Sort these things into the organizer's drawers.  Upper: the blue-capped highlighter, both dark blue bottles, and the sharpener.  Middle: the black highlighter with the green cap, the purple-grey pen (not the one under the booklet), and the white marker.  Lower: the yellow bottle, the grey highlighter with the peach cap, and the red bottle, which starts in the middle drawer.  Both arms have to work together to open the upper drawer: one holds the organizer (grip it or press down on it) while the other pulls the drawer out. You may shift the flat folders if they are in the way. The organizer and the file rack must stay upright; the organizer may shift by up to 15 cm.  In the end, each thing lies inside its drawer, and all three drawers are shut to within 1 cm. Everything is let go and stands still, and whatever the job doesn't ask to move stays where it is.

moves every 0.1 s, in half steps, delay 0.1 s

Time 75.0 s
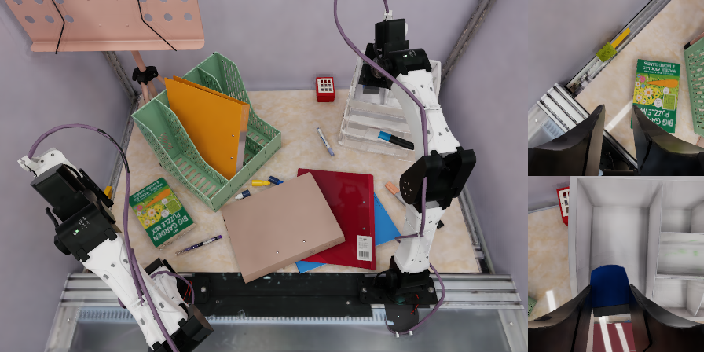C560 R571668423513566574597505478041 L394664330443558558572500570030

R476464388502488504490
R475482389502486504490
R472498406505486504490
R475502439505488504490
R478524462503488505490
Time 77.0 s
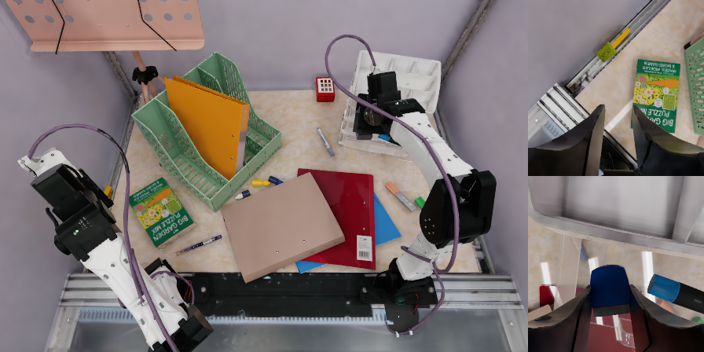C560 R567691400505575566599504488041 L394664330443558558572500570030

R496520497492494502490
R498514496495494503490
R498508496496496502490
R498506496497496504490
R498506496497496504490
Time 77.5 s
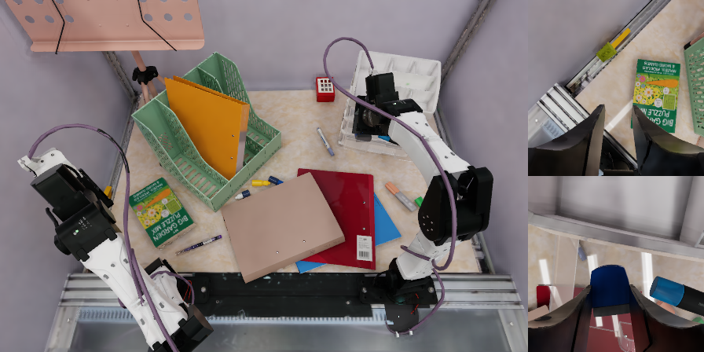C560 R567693400505577564599504488041 L394664330443558558572500570030

R498504496497496504490
R498504496
R498504496
R498504496
R498502496
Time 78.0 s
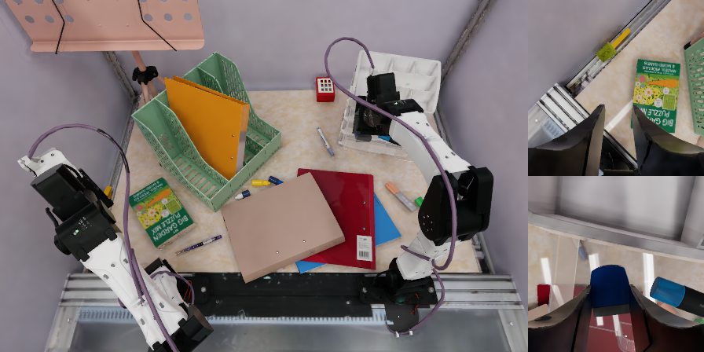C560 R567694400503577564599505489041 L394664330443558558572500570030

R500502496
R501502497
R501502497
hold
R501502497
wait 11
R499502498497500499514
R499502498499500498513
R499502498499500498511
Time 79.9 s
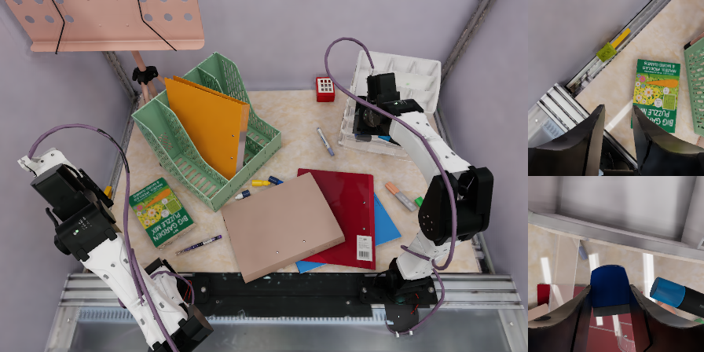C560 R567694400503577563599505490047 L394664330443558558572500570030

hold
R498494505
R498494505
R498494505
R498494505
R498494505
R501494506
R501494506
R501494506
R500496504
